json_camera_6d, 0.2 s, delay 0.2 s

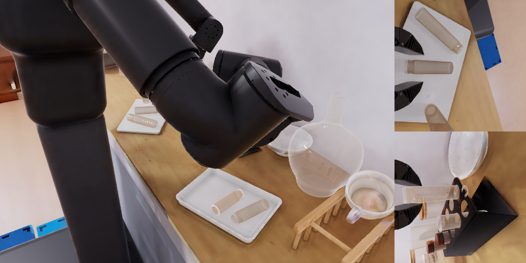R 167 -84 923, 26 7 96, -94 -18 27, 29. L -153 -113 1170, -56 74 36, -15 -52 84, 45. Camera 580, 0 -85 -53
{"right": {"position": [0.167, -0.084, 0.923], "rotation": [-0.196, 0.980, -0.019, -0.945, -0.184, 0.271], "gripper": 0.029}, "left": {"position": [-0.153, -0.113, 1.170], "rotation": [-0.813, -0.417, -0.406, -0.152, -0.521, 0.840], "gripper": 0.045}}

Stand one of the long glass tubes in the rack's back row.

{"right": {"position": [0.169, -0.043, 0.946], "rotation": [-0.223, 0.975, -0.004, -0.943, -0.215, 0.253], "gripper": 0.015}, "left": {"position": [-0.149, -0.086, 1.184], "rotation": [-0.807, -0.422, -0.412, -0.153, -0.524, 0.838], "gripper": 0.044}}
